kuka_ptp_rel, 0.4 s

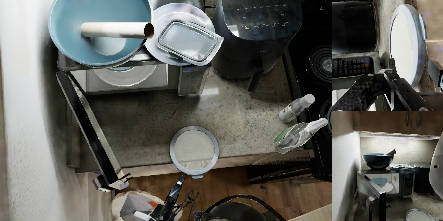R joints 35 41 21 -130 -80 88 83, 392 174 39, 64 -73 -23, -16 16 -97, 48. Camera 342 252 1126, 27 -10 -96, -34 -94 0

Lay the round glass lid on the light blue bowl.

PTP_REL {A1 3.69, A2 5.02, A3 -2.83, A4 3.91, A5 0.38, A6 -3.32, A7 1.61}
GRIP(48.2)
